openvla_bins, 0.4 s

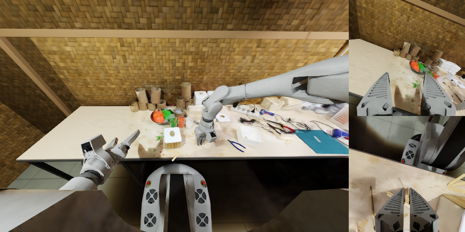R 181 198 701, -2 75 66, -96 17 -22, 17. L -246 103 511, -2 -31 95, 94 -33 -9, 119. Base. Camera 637, 1 -75 -66

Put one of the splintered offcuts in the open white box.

127 130 132 126 132 128 52 128 128 128 128 128 128 253 128 128 128
